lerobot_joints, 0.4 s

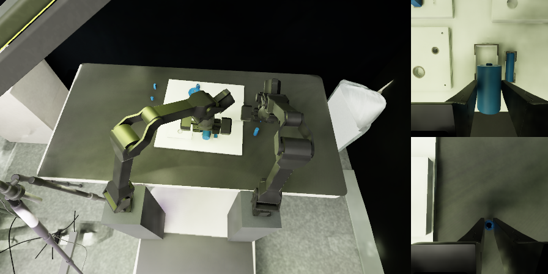R joints -4 98 56 -25 0 0, 369 -276 28, 38 -2 -93, -7 -100 0, 8. L joints -50 114 87 -55 -9 -45, 282 -44 64, 22 -2 -98, -8 -100 0, 25. Camera -190 -45 887, 47 0 -88, 3 -100 1
{"right_j1.pos": -4.3, "right_j2.pos": 98.5, "right_j3.pos": 55.8, "right_j4.pos": -25.1, "right_j5.pos": 0.0, "right_j6.pos": 0.0, "right_grip.pos": 10, "left_j1.pos": -50.2, "left_j2.pos": 113.5, "left_j3.pos": 87.2, "left_j4.pos": -54.9, "left_j5.pos": -8.9, "left_j6.pos": -44.7, "left_grip.pos": 29}

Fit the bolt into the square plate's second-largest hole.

{"right_j1.pos": -4.3, "right_j2.pos": 98.0, "right_j3.pos": 56.9, "right_j4.pos": -27.0, "right_j5.pos": -0.1, "right_j6.pos": 0.0, "right_grip.pos": 0, "left_j1.pos": -49.6, "left_j2.pos": 113.9, "left_j3.pos": 87.4, "left_j4.pos": -53.6, "left_j5.pos": -9.8, "left_j6.pos": -44.1, "left_grip.pos": 0}
